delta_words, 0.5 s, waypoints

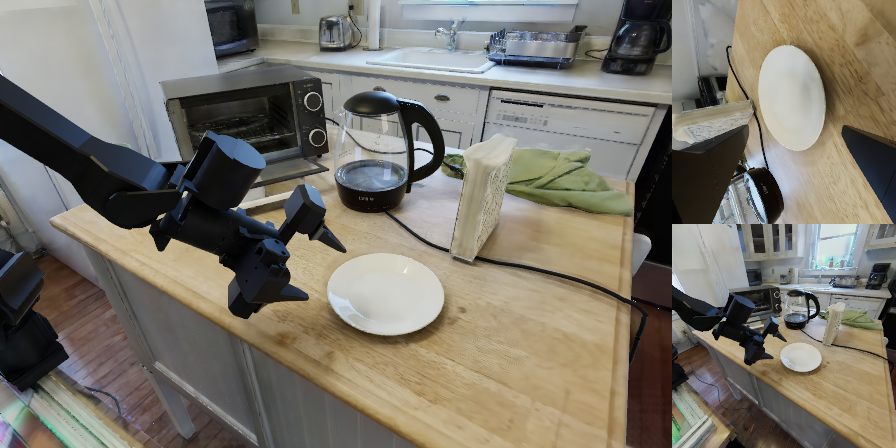R -34 334 393, 76 62 19, -60 78 -15, 86. Camera 408, -2 55 84, 100 3 0

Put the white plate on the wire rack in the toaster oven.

R right 39 down 27 away 8 tipaway 0
